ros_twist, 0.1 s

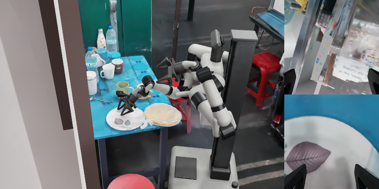R 508 102 48, 62 35 -70, 50 -87 1, 58. L 279 252 410, 92 0 -39, -13 94 -31, 89. Camera 179 1574 1199, 11 -82 -56, -99 -13 0

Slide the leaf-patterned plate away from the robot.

right_twist: {linear: {x: -0.028, y: 0.018, z: -0.018}, angular: {x: 0.00, y: 0.00, z: 0.00}}
right_gripper: {position: 0.060}
left_twist: {linear: {x: 0.000, y: 0.000, z: 0.000}, angular: {x: 0.00, y: 0.00, z: 0.00}}
left_gripper: {position: 0.089}
